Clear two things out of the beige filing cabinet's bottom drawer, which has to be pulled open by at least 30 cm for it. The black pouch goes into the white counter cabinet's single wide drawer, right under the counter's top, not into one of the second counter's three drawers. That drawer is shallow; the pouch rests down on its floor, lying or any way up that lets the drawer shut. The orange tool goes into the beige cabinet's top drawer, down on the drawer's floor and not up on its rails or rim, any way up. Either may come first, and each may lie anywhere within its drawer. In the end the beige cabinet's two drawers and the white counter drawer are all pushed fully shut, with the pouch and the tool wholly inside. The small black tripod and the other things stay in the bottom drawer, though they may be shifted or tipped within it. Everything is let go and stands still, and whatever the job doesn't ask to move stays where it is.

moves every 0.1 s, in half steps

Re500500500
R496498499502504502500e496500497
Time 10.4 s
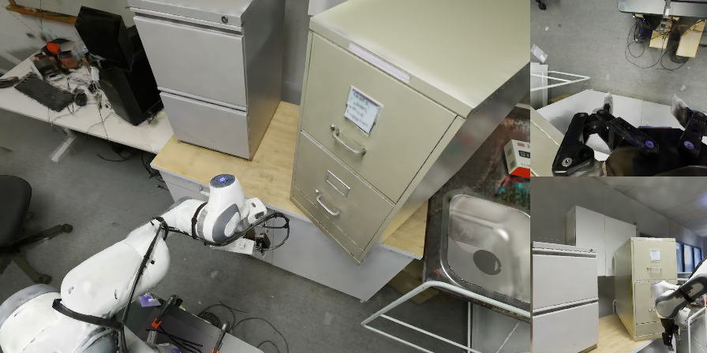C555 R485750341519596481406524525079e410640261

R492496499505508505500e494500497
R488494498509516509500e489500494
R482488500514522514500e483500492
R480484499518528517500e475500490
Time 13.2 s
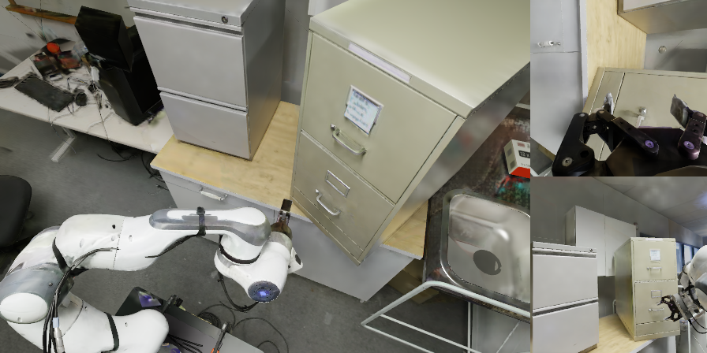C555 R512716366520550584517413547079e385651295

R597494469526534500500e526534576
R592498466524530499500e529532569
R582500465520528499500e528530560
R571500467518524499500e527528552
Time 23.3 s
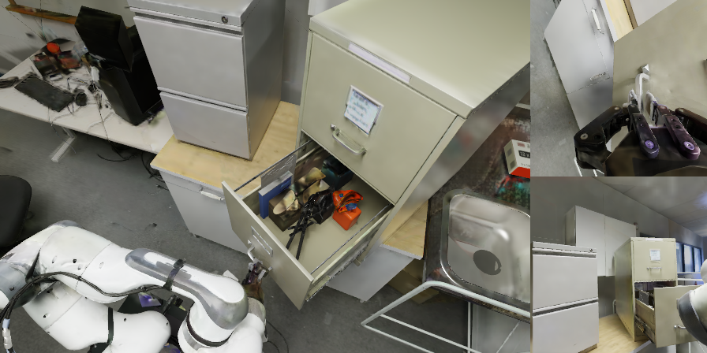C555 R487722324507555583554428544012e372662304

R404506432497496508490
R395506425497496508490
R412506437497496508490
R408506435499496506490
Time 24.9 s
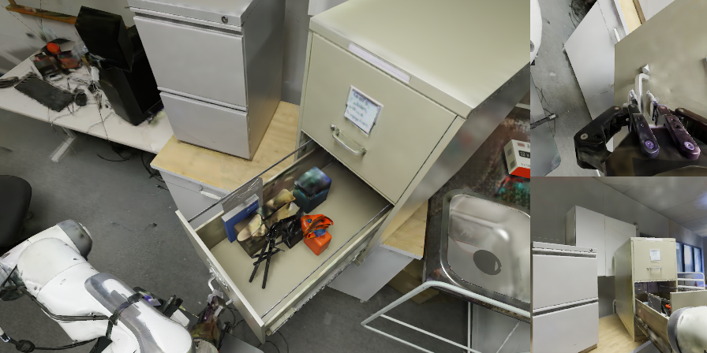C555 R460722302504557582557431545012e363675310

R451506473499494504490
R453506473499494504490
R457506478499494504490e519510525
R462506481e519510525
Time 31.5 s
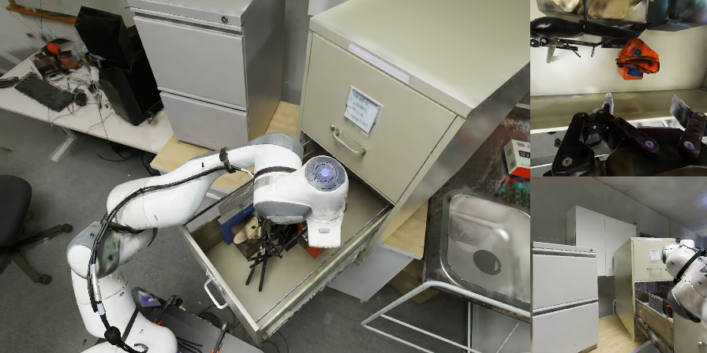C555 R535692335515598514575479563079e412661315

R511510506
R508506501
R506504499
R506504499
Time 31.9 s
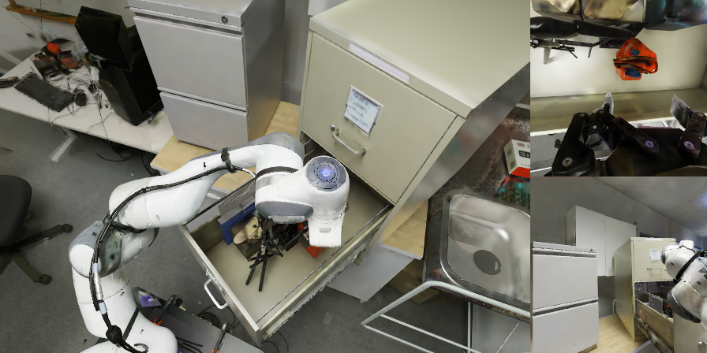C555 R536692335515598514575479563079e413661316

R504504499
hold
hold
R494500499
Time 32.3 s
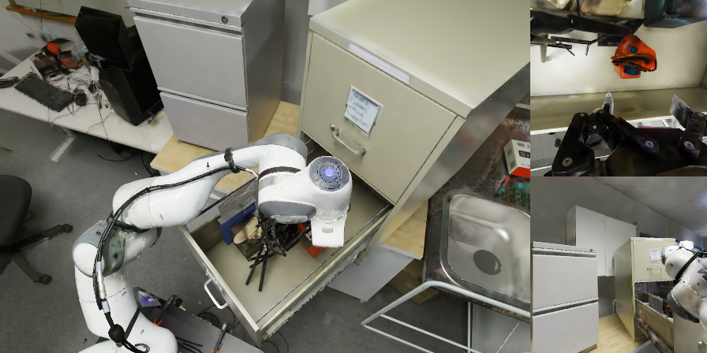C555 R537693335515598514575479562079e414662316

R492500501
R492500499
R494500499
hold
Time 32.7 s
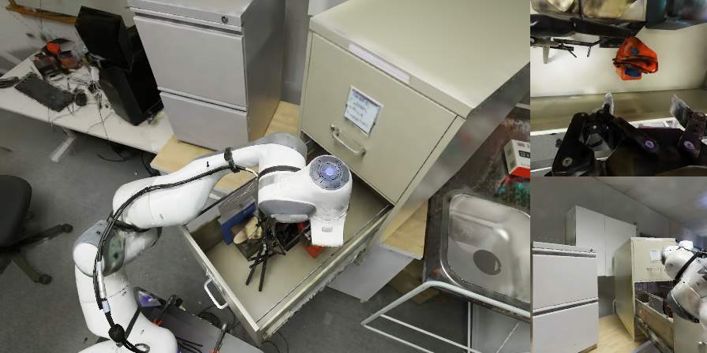C555 R537693335514598514575480563079e414662316

hold
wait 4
Re495480477
Re490462454
Re487444432
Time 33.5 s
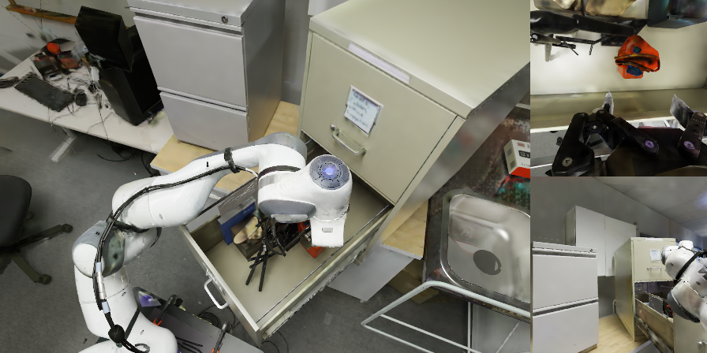C555 R537693334515598511575481563079e414660315

R499500506e489430408
R496502514506500503500e492428400
R496504514508500503500
R497504510508500503500
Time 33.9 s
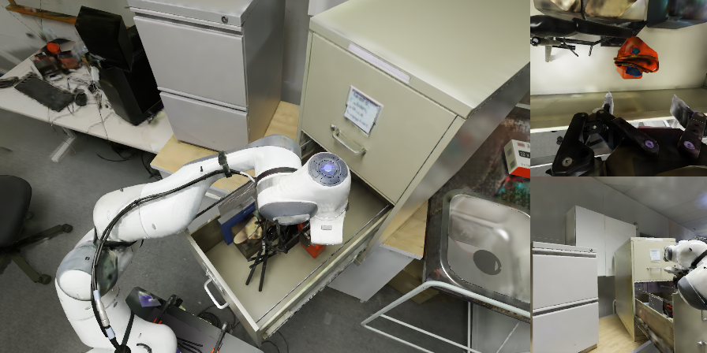C555 R536692335515598512575481563079e412653305

R502504500
R505504495
R505504493494502497500
R503504494492502497500
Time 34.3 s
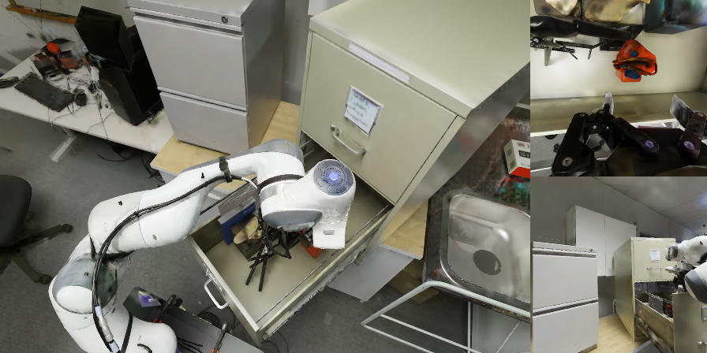C555 R536693336513598517575480563079e413650300

R503502496492502497500
R503500494492502497500
R503500492494502497500
R505498493
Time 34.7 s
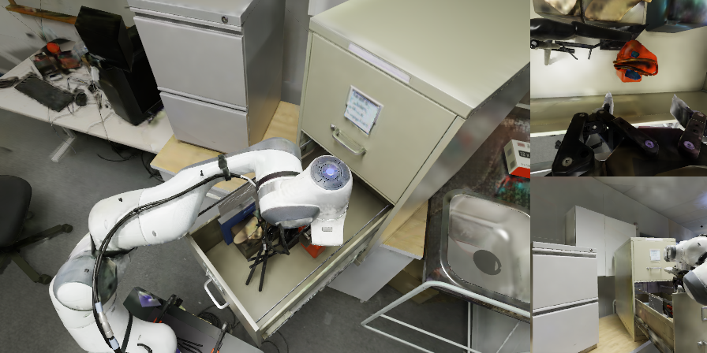C555 R536693336513598514575481563079e413651301

R505498493
R505496491
R503496492
R501496496
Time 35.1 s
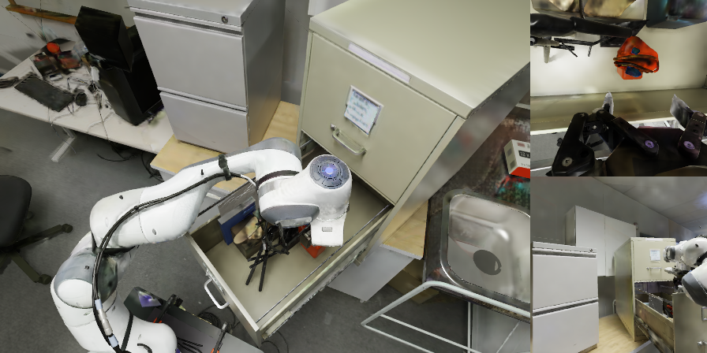C555 R537693335514598513576481563079e412651302

hold
R497498504
R497498504
R497498504
R497498504
R497498504
R497498504
R497498504
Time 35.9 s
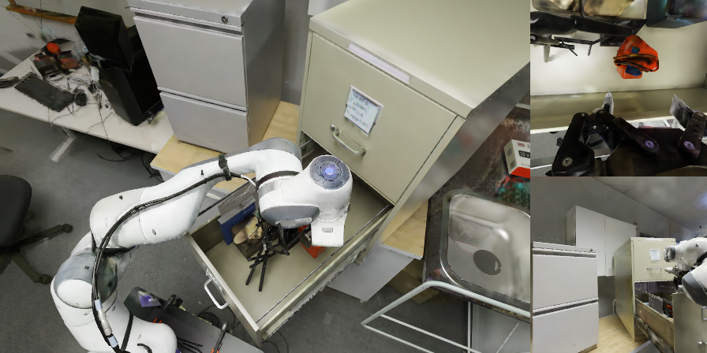C555 R537693335515598513575481563079e413651302

R497500504
hold
hold
hold
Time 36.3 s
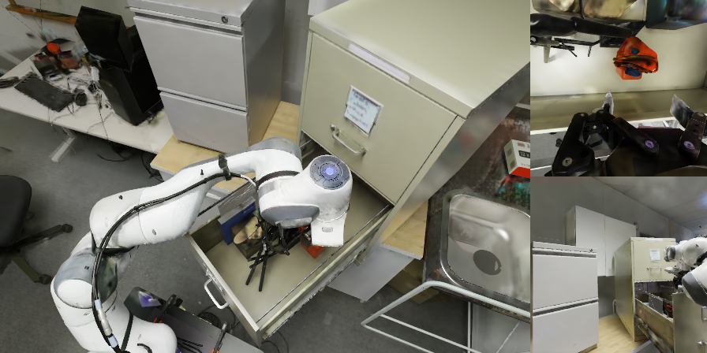C555 R537693335514598513575481563079e413651302

hold
hold
hold
R505522505497500504500
R509544509497500508500
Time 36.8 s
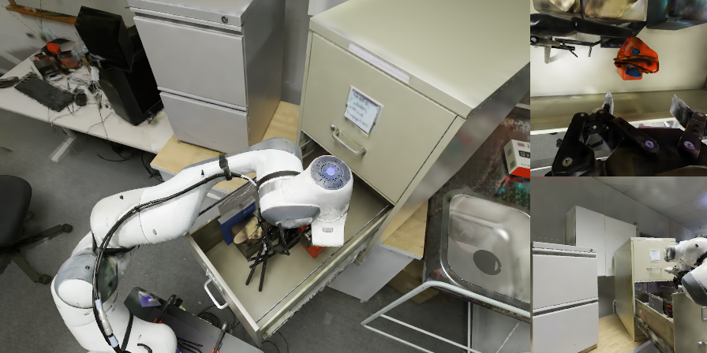C555 R537693335514598513575481563079e413651302

R514570514494500511500
R516586516494500515500
R516580514494500513500
R516580514495500509500
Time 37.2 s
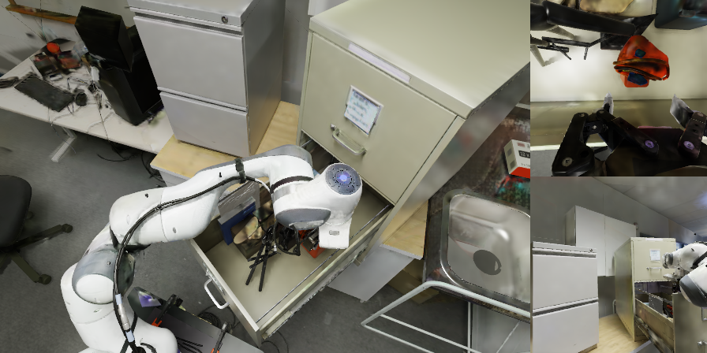C555 R538705337506599511576488564079e418653304

R514576514495502505500
R511560512
R511558510
R511554508
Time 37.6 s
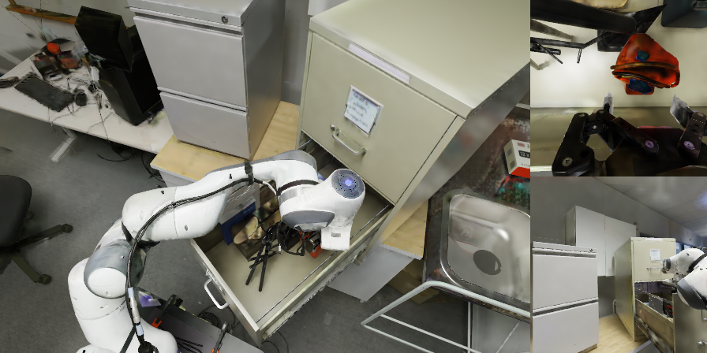C555 R539714338502600509576493564079e421655307

R511554506
R512546504
R512542504
R512536504
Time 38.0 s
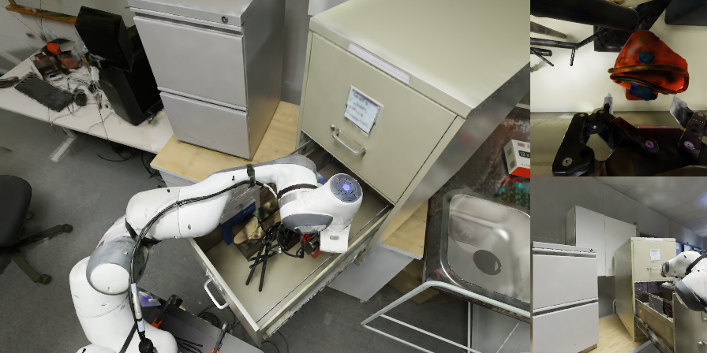C555 R539720339501600508577494564079e421657309

R512532504
R512532502
R510530501
R510532503
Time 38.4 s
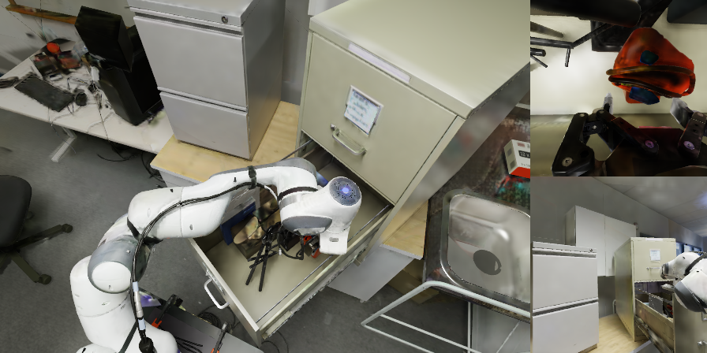C555 R539723339501600508577494564079e421657309

R510526503
R510520503
R510516501
R510512501
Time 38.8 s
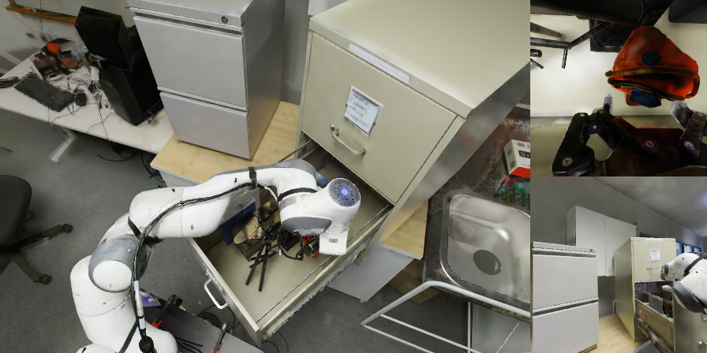C555 R539725340502600508577493564079e421657310

R510512501
R506510501
R502508502
R498502502
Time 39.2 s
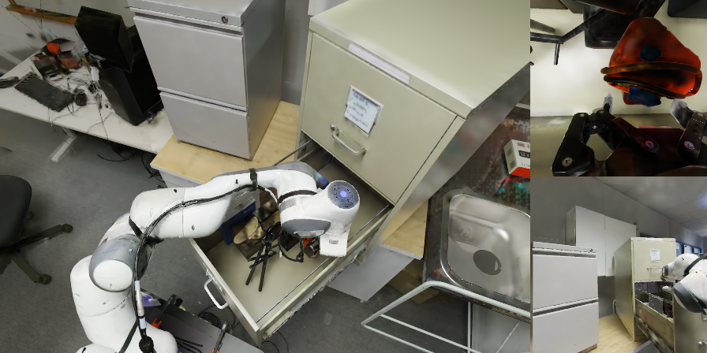C555 R541726339504600508577492564079e421658310

R495500503
R495498503
R496496501
R496496499
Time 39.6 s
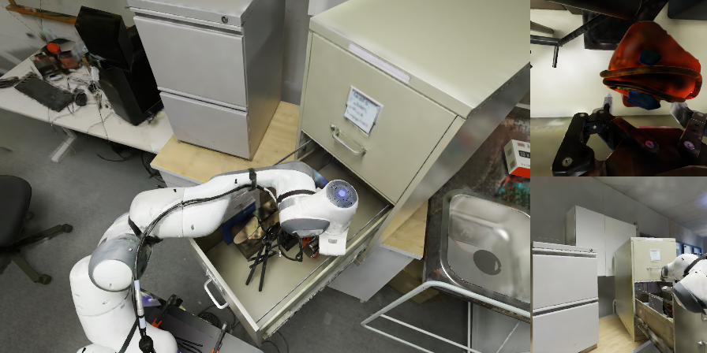C555 R541727340504600508576492564079e420658310

R498496498
R498496498
R498498498
hold
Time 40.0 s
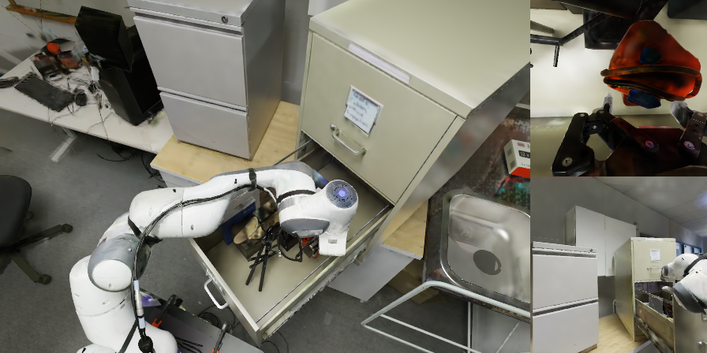C555 R541726340504600508576491564079e420657310

hold
hold
hold
R498498500500500502460
R500498500500500502460
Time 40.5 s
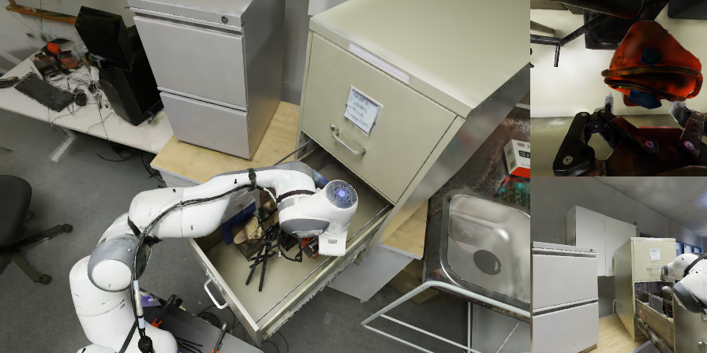C555 R540726340504600508577491564072e420657310

R500498500500500502460
R500498500500500502460
R498498500500500502460
R498500500500500502460
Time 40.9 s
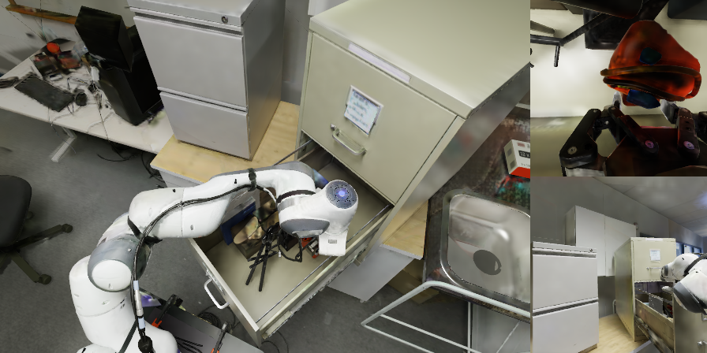C555 R540726340504600508576491564056e420657310

R498500500500500502460
R498500500500500502460
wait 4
R506474501
R512450500
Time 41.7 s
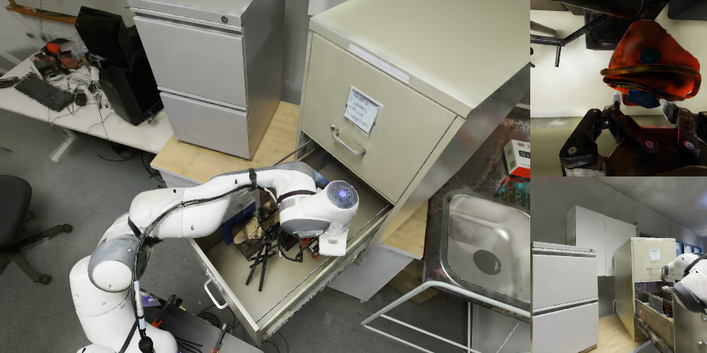C555 R540726340503600509577492564056e421657309

R522406503506504497490
R533362509516508490490
R528330518526512487490
R518358517522510489490
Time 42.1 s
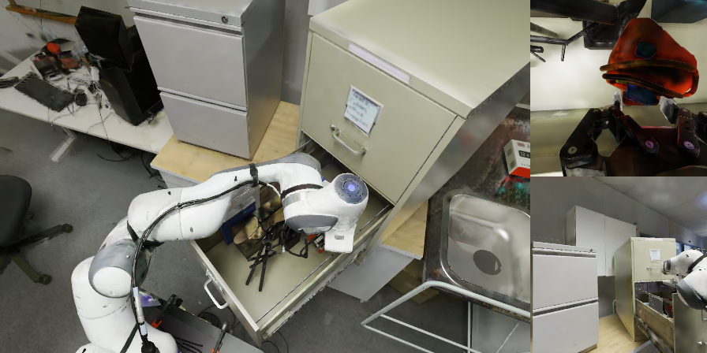C555 R543716340504599512578489562056e423656307

R505354523528510488490
R480358540525508491490
R456350558525506491490
R433346576523502495490
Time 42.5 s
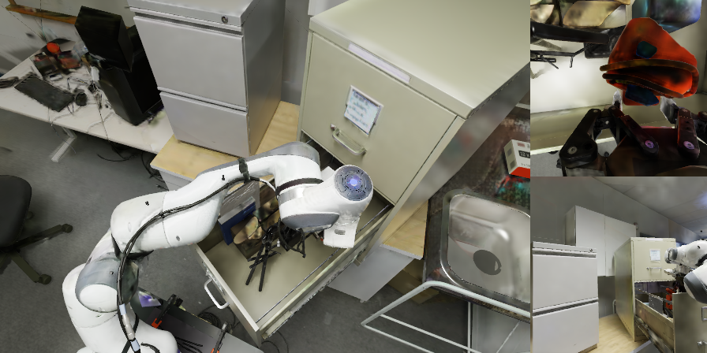C555 R541695342508597523580480557056e421651300

R447380563517502494490
R443384565515500496490
R438384568515500496490
R426372581517498496490
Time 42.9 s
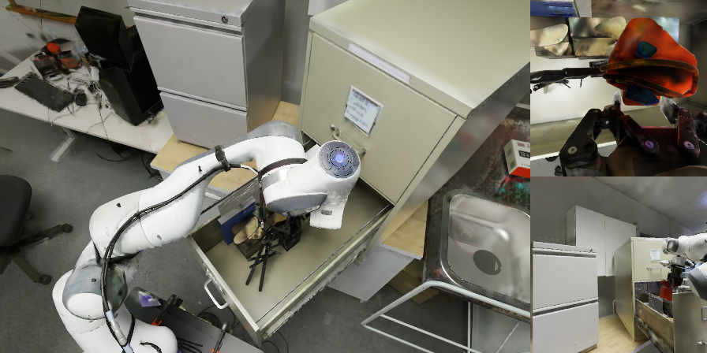C555 R533684349507596527580478556056e418649298

R416364597521498495490
R437392578517498494490
R436396582519498495490
R440410581517498494490
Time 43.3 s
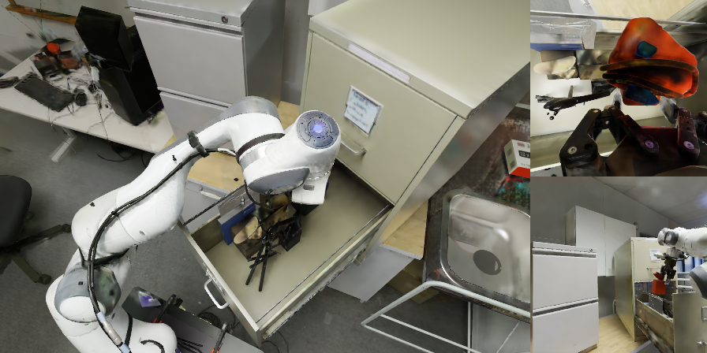C555 R523671359507595532579475557056e415648296

R440412587519498495490
R437412590519496495490
R450426572517498494490
R449434574517498494490
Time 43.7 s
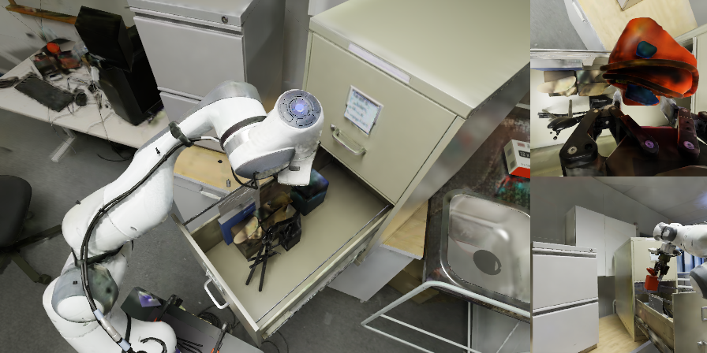C555 R515663369506593537577472557056e413648296

R447440579515498494490
R441440589517496494490
R453444578515498494490
R452462582511496493490
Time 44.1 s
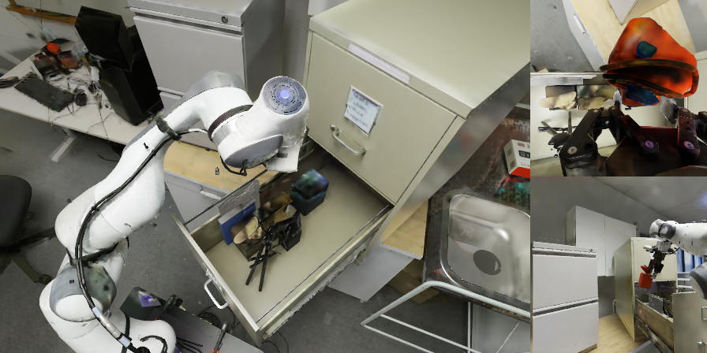C555 R508659378505591541576470558056e411648297

R452480586507496495490
R446494596505496495490
R458492583505498495490
R463508578499498494490
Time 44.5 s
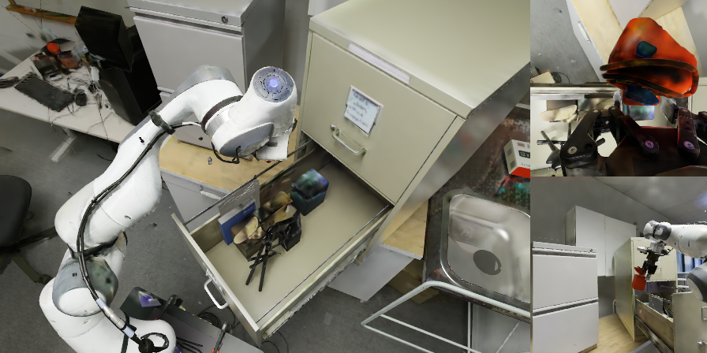C555 R501662386502592539574472561056e410649299

R470524573497496494490
R470538573495496495490
R482528560495498493490
R488540557493498495490
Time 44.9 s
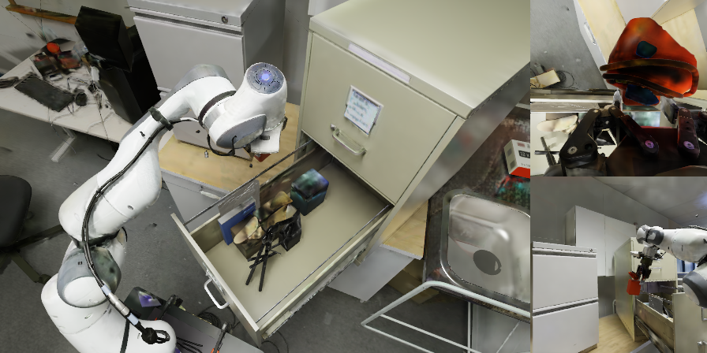C555 R495669393499594535572476566056e409651302

R491548553493498495490
R488560555490498497490
R492544545493498495490
R491552547493498495490
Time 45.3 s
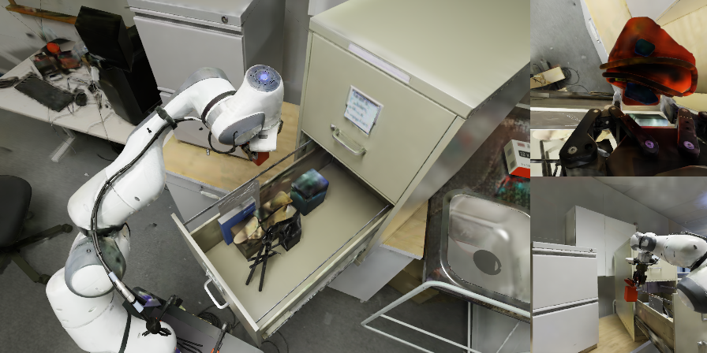C555 R493679398497596529571482568056e409654307

R491558547493496495490
R489568551491494495490
R494552544495496495490
R498558546495494493490
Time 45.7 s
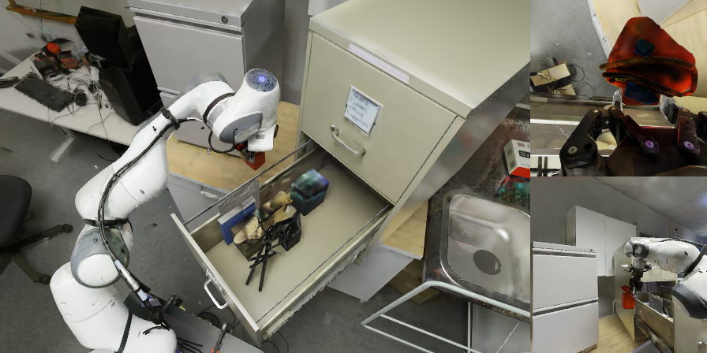C555 R490690402496598522569487571056e408657311

R499562548495494493490
R497570552495492493490
R501554549499494494490
R503560551499494494490
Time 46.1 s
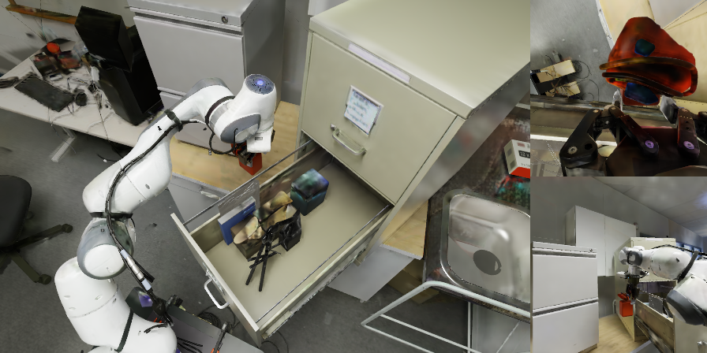C555 R487700406494599515567493574056e407661316

R507564553501494492490
R506572557499494492490
R509556552501494492490
R509562552501494490490
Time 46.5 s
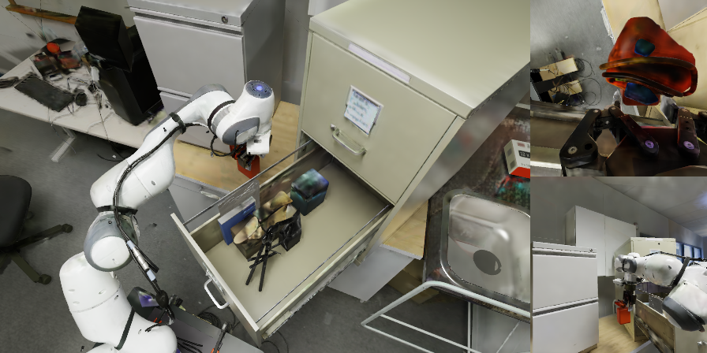C555 R486710409493599511566496575056e407664319

R511566554501494490490
R508574558501494490490
R509558550503494492490
R511564550501494492490
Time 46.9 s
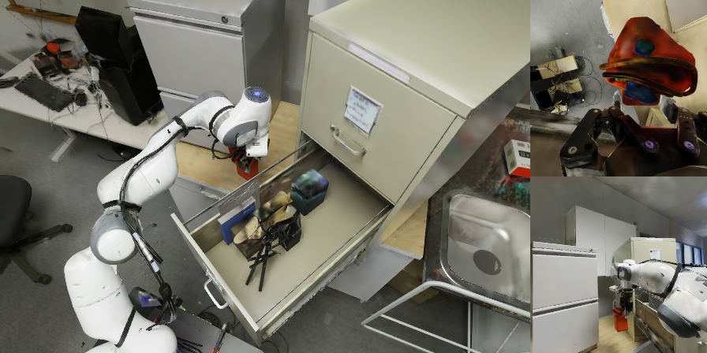C555 R484722414493599507564499577056e407669324

R511566552501494492490
R510574556501494492490
R513556550501494490490
R515560553501494490490
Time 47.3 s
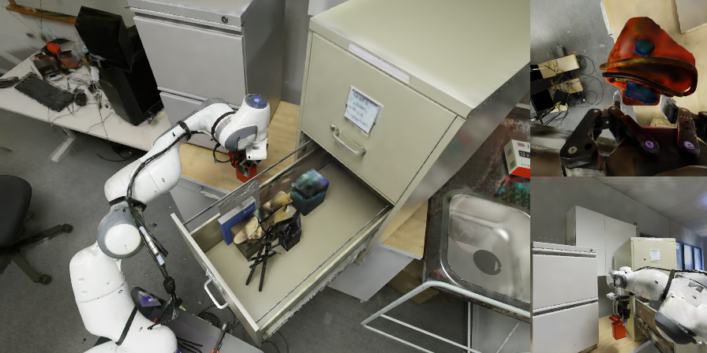C555 R482733418492600504562501578056e407674327

R515564555501492490490
R512574558501492490490
R515556551501492490490
R516560547501494490490
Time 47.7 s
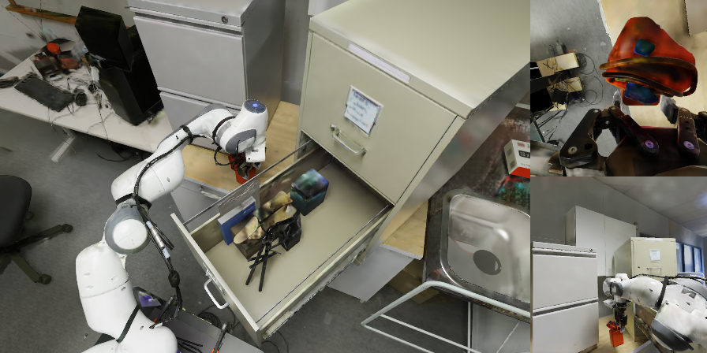C555 R481744422493600501560503580056e407679331

R518560543503494490490
R519556541503494492490
R519554535505496493490
R520546531505496493490
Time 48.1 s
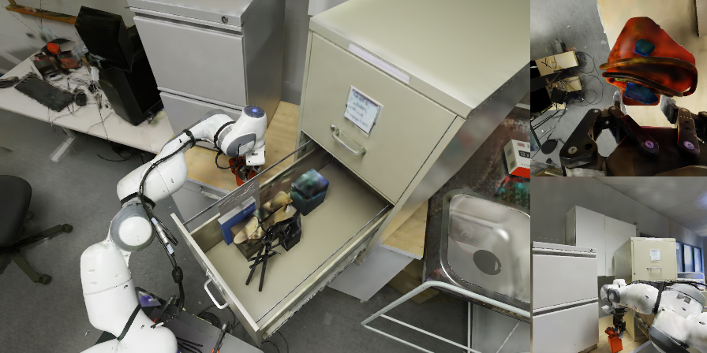C555 R480753424493600499560505580056e408683333

R522538527507496491490
R521530523507496491490
R519520521507498493490
R518518519507498493490
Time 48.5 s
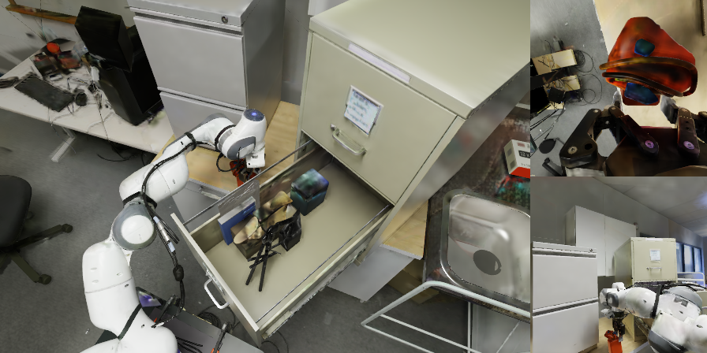C555 R481757425494600499559505581056e408685334

R518518517509498495490
R518518517509498495490
R518520517509498495490
R518526515507498493490
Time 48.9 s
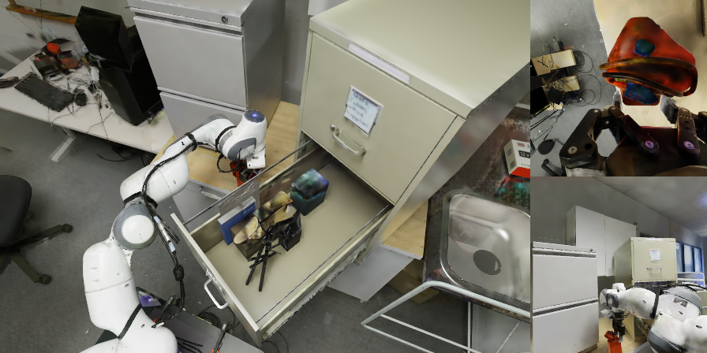C555 R481758425494600499559504581056e408686335

R518526515507500493490
R516526514507500493490
R516526514507500493490
R516524514507500493490
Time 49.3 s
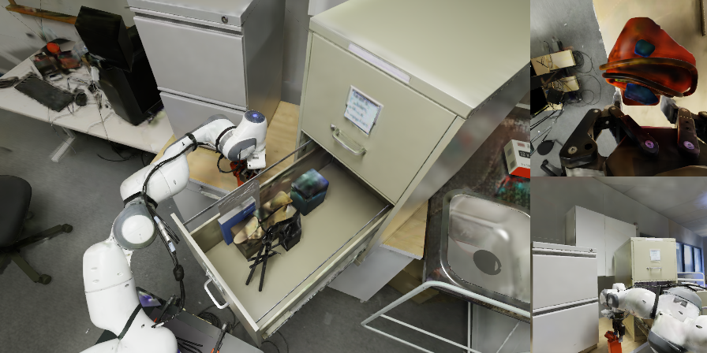C555 R481758426494600500559504581056e408686335

R514524514505500493490
R514524514505498493490
R512522512505498495490
R507520507
